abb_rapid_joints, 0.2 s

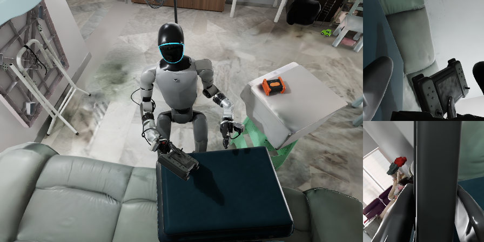R joints -22 -16 15 14 56 12 24, 390 -7 896, 75 63 21, 60 -49 -64, 33. L joints 9 6 35 -1 -84 46 -19, 302 233 873, 97 -21 8, -13 -24 96, 78. Camera 768 18 1760, -55 0 -83, 1 100 0
T_ROB_R: MoveAbsJ [-21.8,-15.7,14.7,13.9,55.6,12.1,24.3], vmax, fine, tool0;
T_ROB_R: g_MoveTo 33.3;
T_ROB_L: MoveAbsJ [8.8,5.6,35.0,-1.0,-83.9,46.5,-19.1], vmax, fine, tool0;
T_ROB_L: g_MoveTo 77.6;

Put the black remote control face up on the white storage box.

T_ROB_R: MoveAbsJ [-21.5,-12.6,10.3,14.8,67.0,19.5,23.3], vmax, fine, tool0;
T_ROB_R: g_MoveTo 0.0;
T_ROB_L: MoveAbsJ [8.4,5.9,34.5,-0.3,-83.6,46.9,-19.7], vmax, fine, tool0;
T_ROB_L: g_MoveTo 78.0;
